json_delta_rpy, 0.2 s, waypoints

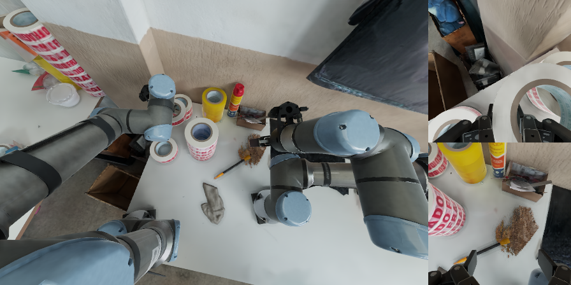R 249 -247 270, 34 0 -94, 0 -100 0, 87. L 483 156 136, 26 22 -94, 64 -77 0, 34. Camera 77 7 751, 37 -12 -92, -15 -99 7

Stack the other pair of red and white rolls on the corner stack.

{"right": {"position": {"x": -0.1, "y": 0.1, "z": -0.1}}, "left": {"position": {"x": 82.0, "y": -31.4, "z": -3.2}, "rotation": {"roll": 0.2, "pitch": 0.0, "yaw": 0.0}, "grip": 0.00}}
